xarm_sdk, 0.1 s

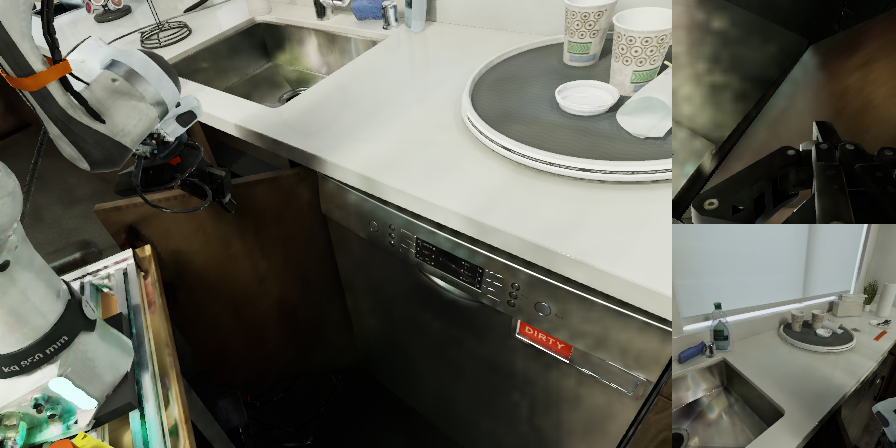R 276 225 694, 32 -9 -94, -63 72 -28, 0. Camera 274 -494 1207, 20 72 -67, 90 -41 -17
arm.set_servo_cartesian([276.5, 224.9, 694.4, -163.2, 9.9, -136.0])
arm.set_gripper_position(3)

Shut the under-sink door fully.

arm.set_servo_cartesian([281.5, 229.7, 694.9, -163.1, 10.8, -136.2])
arm.set_gripper_position(0)
